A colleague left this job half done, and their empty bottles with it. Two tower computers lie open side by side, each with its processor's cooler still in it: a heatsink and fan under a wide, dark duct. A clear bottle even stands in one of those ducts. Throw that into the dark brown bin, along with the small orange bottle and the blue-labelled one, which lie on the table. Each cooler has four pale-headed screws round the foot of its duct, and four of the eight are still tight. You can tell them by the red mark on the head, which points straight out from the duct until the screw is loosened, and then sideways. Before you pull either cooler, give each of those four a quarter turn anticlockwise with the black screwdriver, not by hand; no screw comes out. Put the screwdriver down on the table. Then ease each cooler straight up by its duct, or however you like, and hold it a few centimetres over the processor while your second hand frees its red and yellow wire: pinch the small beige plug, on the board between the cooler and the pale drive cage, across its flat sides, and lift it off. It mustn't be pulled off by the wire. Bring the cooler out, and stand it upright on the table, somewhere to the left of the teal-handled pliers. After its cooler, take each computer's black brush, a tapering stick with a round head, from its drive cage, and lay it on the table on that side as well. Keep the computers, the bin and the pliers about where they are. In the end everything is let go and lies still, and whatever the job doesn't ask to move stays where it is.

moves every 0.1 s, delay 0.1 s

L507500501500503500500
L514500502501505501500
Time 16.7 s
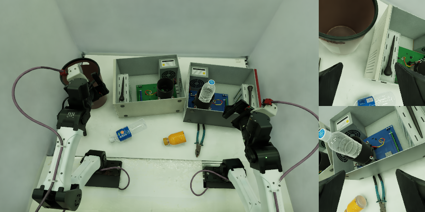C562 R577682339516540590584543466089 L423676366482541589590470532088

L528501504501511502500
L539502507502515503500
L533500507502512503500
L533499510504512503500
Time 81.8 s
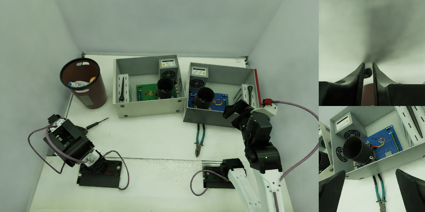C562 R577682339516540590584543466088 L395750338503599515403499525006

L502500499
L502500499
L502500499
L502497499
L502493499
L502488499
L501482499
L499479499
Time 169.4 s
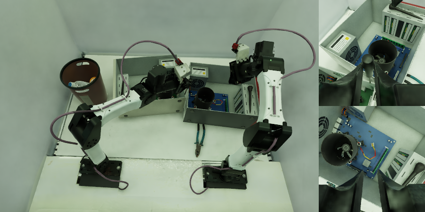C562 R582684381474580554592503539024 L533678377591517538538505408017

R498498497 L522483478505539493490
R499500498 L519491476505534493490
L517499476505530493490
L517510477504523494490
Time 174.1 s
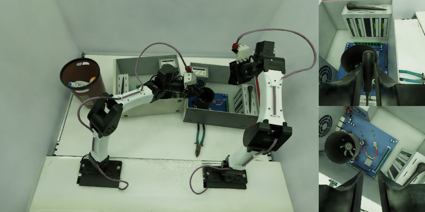C562 R582683380472580553591505541024 L545691371599515497496506400017

L476473464499498509490
L475482458499498510490
L474494453496499512490
L473507451492499514490
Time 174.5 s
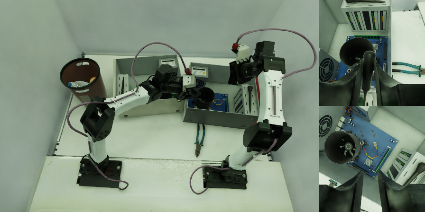C562 R582683380472580553591505541024 L540689367597522501498511401019

L472519449488499517480
L475520455486499515479
L473531453482498518479
L469543451479497521490
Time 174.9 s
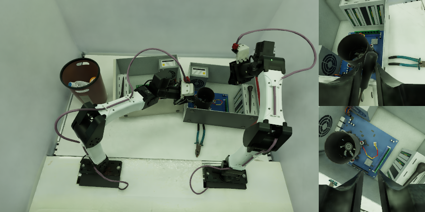C562 R582683380472580553591505541024 L536691358595530502497515401019

L469537466488495518484
L483492501505493503484
L490475518514491496484
L494472522519491493490
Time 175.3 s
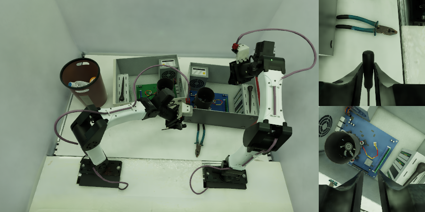C562 R582683380472580553591505541024 L526717337580558484493482402016

L492480520520492494490
L498476524520492492490
L501479526520493492490
L501481528521493491490
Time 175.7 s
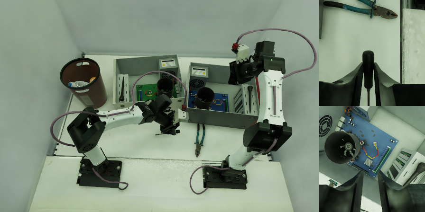C562 R582683380472580553591505541024 L518725333574565485498480402016

L499487527521493492490
L506478530522494489490
L511478533523495488490
L514480534524495486490
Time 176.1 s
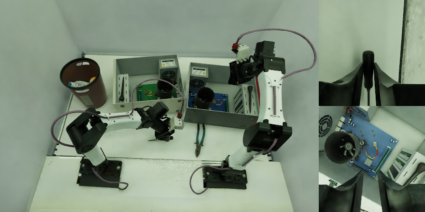C562 R582683380472580553591505541024 L511735328567572484501477403016

L512487533524495487490
L515481535524495486490
L521478539524496484490
L527476542524496483490
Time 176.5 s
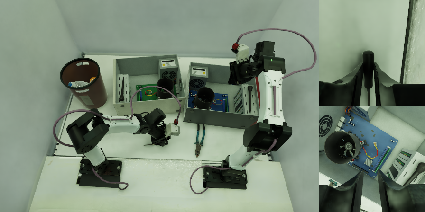C562 R582683380472580553591505541024 L505744324563577485503478402016

L527478542524496483490
L525481541523496485490
L525479541522496485490
L525481541520496486490
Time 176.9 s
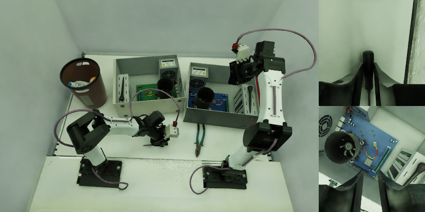C562 R582683380472580553591505541024 L505746324565575488503482402016

L523484540520496487490
L522487539519496488490
L520490538518496489490
L518491537518496491490
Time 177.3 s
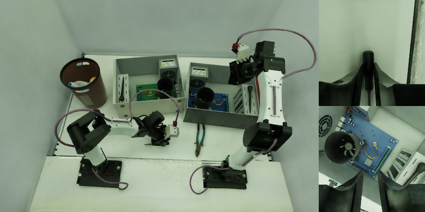C562 R582683380472580553591505541024 L507746325568573490502484401016

L516494536517495492490
L513497534516495493490
L500500500500500500490
L500500500
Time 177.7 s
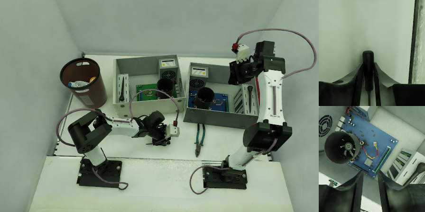C562 R582683380472580553591505541024 L508746326570571490501484401016

L499495501
L499494502
L499495503
L500495505
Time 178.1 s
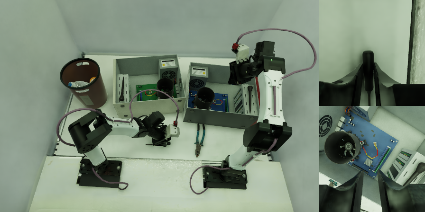C562 R582683380472580553591505541024 L508746325570571488501482402016

L500495506503499500490
L500495506503499500490
L500494506503499500522
L500492506503499500522
L500492507503499500520
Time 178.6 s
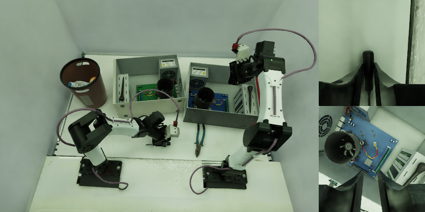C562 R582683380472580553591505541024 L508746323570570486500480402026

L501494514507497500500
L501489516507496500500
L501484516507496500500
L501477516507497503500
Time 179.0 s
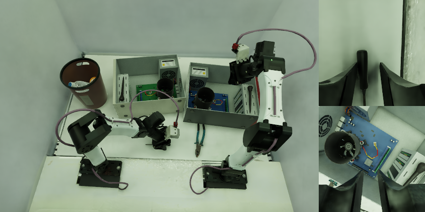C562 R582683380472580553591505541024 L508745322569570483498479402037

L502469517508497506500
L505467520511498510500
L509465525515498512500
L517464532519499513500
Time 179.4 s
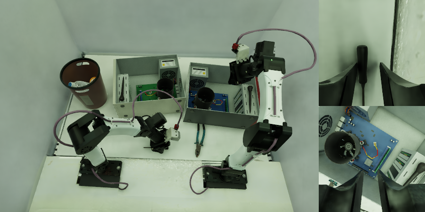C562 R582683380472580553591505541024 L503745317557579477500472404037

L519468536520500514500
L517474536520500517500
L513476535520501518500
L513475534520501518500
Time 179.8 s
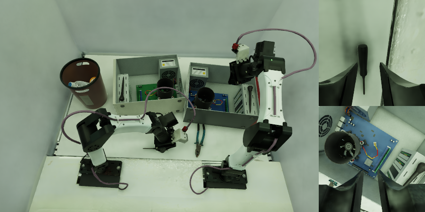C562 R582683380472580553591505541024 L504742317535591479502477403037

L514474534520502517500
L513474533520502517500
L512475533519502517500
L511475532519502516500
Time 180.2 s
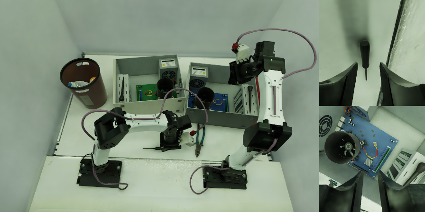C562 R582683380472580553591505541024 L505740318508598484502484401037

L511476531518503515500
L511476530517502510500
L511477529515502506500
L512479529514502500500
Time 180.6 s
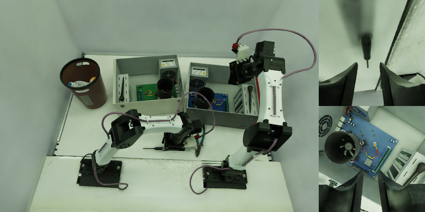C562 R582683380472580553591505541024 L505739318484598489502489401037

L515480529513502495500
L518482529513502491500
L521483528512502489500
L523484528512502488500
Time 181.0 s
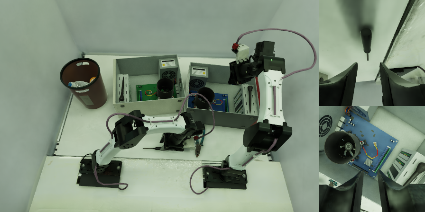C562 R582683380472580553591505541024 L502738319476597491502491400037

L522485526511501488500
L517489521509501490500
L511492515506501493500
L507492510504501494500
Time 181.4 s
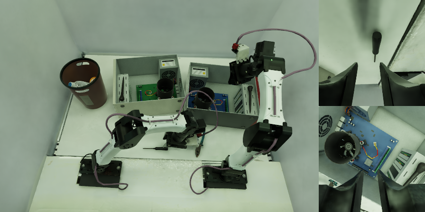C562 R582683380472580553591505541024 L507736323482598498501498400037

L505492507502501495500
L503493503501501497500
L501497500
hold
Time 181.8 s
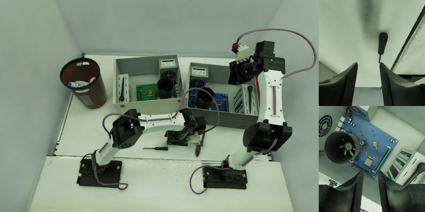C562 R582683380472580553591505541024 L508734325487599502500502400037

L498503498
L498503498
L498503498
L498502498
L498502498
L498502498
L498502498
L498502498
L498504497
L497506495
L494510491
L493514487498499501500
L493514488
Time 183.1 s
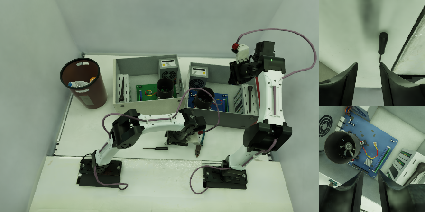C562 R582683380472580553591505541024 L507735325486599501499501400037

L496510489
L500507488500499497500
L500506487500499497500
L500504487500498497500
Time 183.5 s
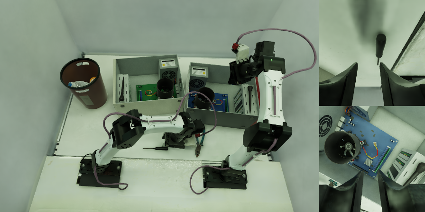C562 R582683380472580553591505541024 L505739323483599501499500400037

L501502489500498496500
L501502490500498496500
L500502490500498497500
L501501490499498497500
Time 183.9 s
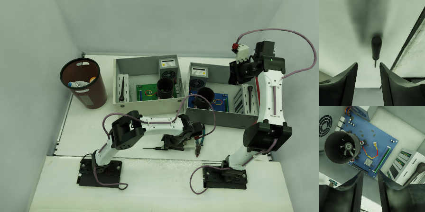C562 R582683380472580553591505541024 L504741322483599501499501400037

L501500491499498497500
L501499493499498497500
L501498494500498497500
L501497494500498497500
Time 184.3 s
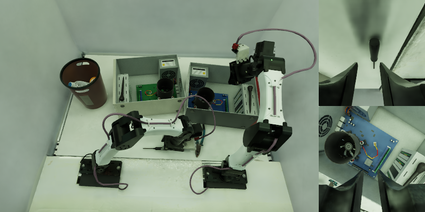C562 R582683380472580553591505541024 L504741321484599500499500400037

L501497494500498497500
L501497495
L501499496
L501501498
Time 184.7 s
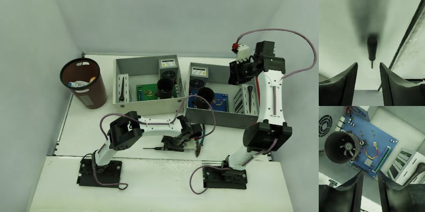C562 R582683380472580553591505541024 L504740320486599500500500400037

L500502499
hold
hold
hold
